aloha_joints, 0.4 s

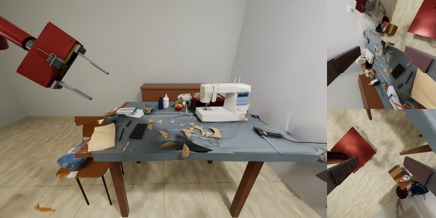R joints 88 42 -58 -105 143 84 -14, 281 -410 135, 20 21 -96, 74 -68 0, 94. L joints -62 56 50 -58 -5 -92 -41, 462 228 360, 6 -80 -60, -33 55 -77, 94. Torso joints 480. Base. Camera 99 0 426, 92 1 -39, 2 -100 0
[-1.081, 0.986, 0.878, -1.009, -0.089, -1.598, -0.715, 1.00, 1.542, 0.730, -1.012, -1.833, 2.493, 1.470, -0.250, 1.00, 0.480, 0.000, 0.000, 0.000]

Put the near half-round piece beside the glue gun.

[-1.081, 0.986, 0.878, -1.009, -0.089, -1.598, -0.715, 1.00, 1.542, 0.730, -1.012, -1.833, 2.493, 1.470, -0.250, 1.00, 0.480, 0.017, 0.009, 0.000]
